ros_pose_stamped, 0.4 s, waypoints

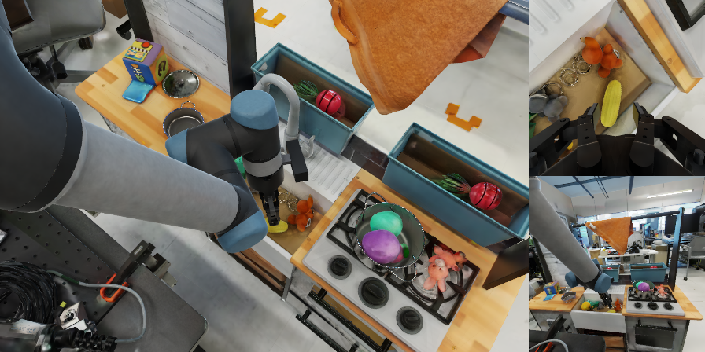R 609 -200 1, -11 -24 -96, -64 -73 25, 47. Camera 358 -390 772, 35 29 -89, 64 -77 0
pose: {position: {x: 0.6095, y: -0.2003, z: 0.0009}, orientation: {x: 0.930, y: -0.343, z: -0.009, w: 0.133}}
gripper: {position: 0.0466}

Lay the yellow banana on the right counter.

pose: {position: {x: 0.6077, y: -0.2021, z: -0.0534}, orientation: {x: 0.889, y: -0.409, z: -0.020, w: 0.203}}
